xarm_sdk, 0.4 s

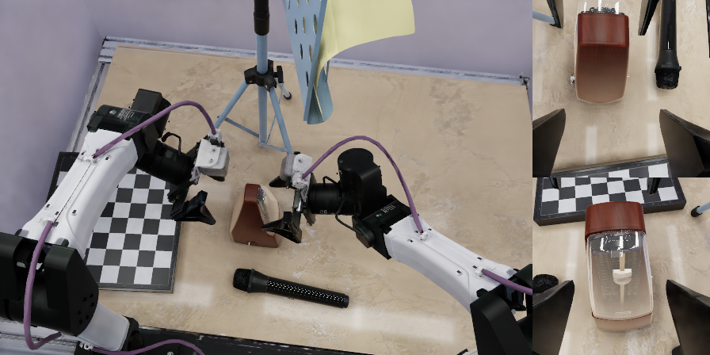R 285 54 149, 4 96 -29, 100 -5 -2, 87. L 280 157 175, -7 -81 -59, -99 0 12, 87. Camera 0 32 918, 40 4 -91, 11 -99 0
right.set_servo_cartesian([285.3, 53.6, 148.9, -175.3, -72.9, 82.7])
right.set_gripper_position(847)
left.set_servo_cartesian([280.4, 157.0, 175.0, 168.7, -53.2, -81.1])
left.set_gripper_position(850)

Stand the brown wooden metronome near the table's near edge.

right.set_servo_cartesian([285.3, 62.2, 151.8, -179.3, -67.7, 87.0])
right.set_gripper_position(850)
left.set_servo_cartesian([290.1, 158.5, 217.1, 178.9, -59.0, -91.9])
